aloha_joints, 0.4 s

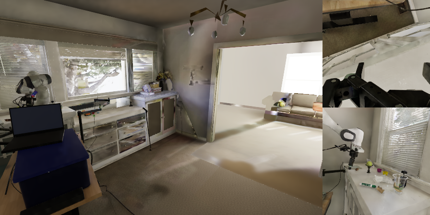R joints 8 -33 11 -152 17 113 18, 299 151 78, -16 13 -98, 15 98 10, 88. Camera -2048 -81 601, 79 -56 -25, -58 -82 0
[0.133, -0.569, 0.198, -2.657, 0.295, 1.965, 0.317, 1.00]

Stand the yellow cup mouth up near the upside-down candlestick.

[0.117, -0.472, 0.175, -2.585, 0.241, 2.022, 0.220, 0.86]
